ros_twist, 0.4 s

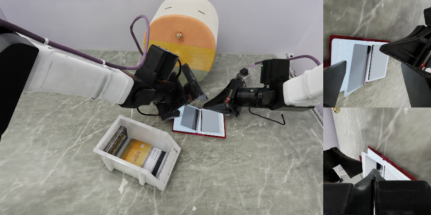R 414 -172 37, 47 75 -46, -4 -50 -87, 0. L 393 -115 57, 54 -60 -60, 3 -69 72, 91. Camera -14 -20 501, 66 -1 -75, 1 -100 3

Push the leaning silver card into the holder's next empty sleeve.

right_twist: {linear: {x: 0.001, y: 0.001, z: 0.000}, angular: {x: 0.00, y: 0.00, z: -0.01}}
right_gripper: {position: 0.000}
left_twist: {linear: {x: 0.001, y: 0.000, z: -0.001}, angular: {x: 0.00, y: 0.00, z: 0.00}}
left_gripper: {position: 0.092}
